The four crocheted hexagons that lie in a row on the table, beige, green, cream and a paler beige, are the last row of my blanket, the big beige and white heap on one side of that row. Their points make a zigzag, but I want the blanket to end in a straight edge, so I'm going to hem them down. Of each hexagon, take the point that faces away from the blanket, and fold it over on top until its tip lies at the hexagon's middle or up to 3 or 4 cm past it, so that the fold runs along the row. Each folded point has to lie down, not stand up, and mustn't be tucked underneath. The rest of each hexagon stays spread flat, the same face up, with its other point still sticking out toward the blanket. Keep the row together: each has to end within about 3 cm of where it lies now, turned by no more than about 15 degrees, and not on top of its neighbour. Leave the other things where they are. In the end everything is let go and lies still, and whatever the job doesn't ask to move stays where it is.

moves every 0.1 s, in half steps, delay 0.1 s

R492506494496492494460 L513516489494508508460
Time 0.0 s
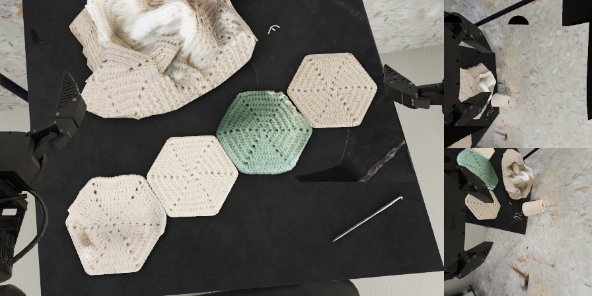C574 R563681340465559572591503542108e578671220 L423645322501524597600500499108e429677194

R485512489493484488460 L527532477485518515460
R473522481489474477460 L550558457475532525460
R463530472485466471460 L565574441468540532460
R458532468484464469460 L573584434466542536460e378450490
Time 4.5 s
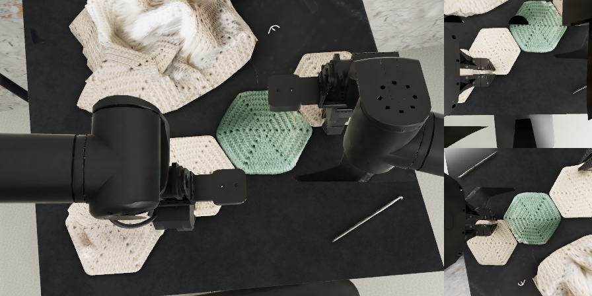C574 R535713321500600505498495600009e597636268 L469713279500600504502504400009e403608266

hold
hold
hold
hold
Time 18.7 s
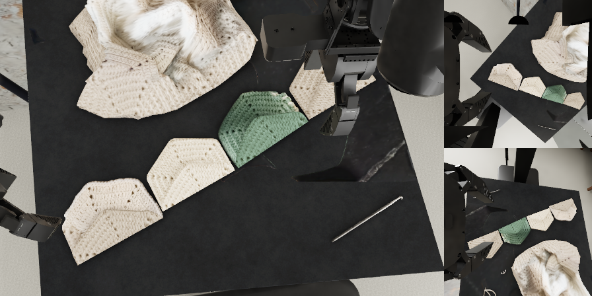C574 R524681316485598485486513598109e599601278 L417680277523597502577483438108e366592213

done
